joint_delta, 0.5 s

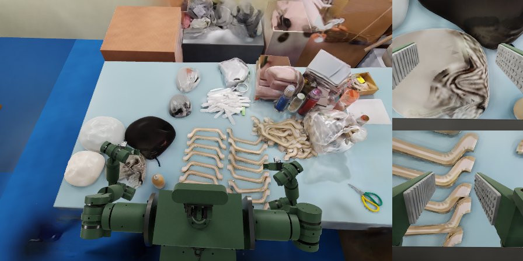R joints 125 -84 67 130 20 -139 -146, 354 -401 133, 34 3 -94, 6 -100 -1, 47. L joints -109 -86 109 -140 -6 139 -23, 399 437 137, 32 0 -95, -2 -100 0, 85. Camera -94 1 1350, 48 3 -88, 5 -100 -1

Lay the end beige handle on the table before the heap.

R568461392329501664494503
